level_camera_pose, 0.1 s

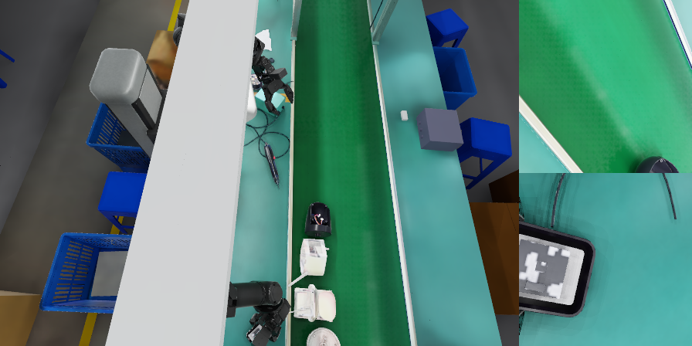R 6 1349 -152, -26 90 -35, -81 0 59, 70. L 129 1128 805, 51 71 -49, -69 0 -72, 92. Camera 1368, 0 92 39, 100 0 0
R502837212474590465419500559070 L532782451551571451431500428092

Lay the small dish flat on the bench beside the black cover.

R499829213475590464418500557028
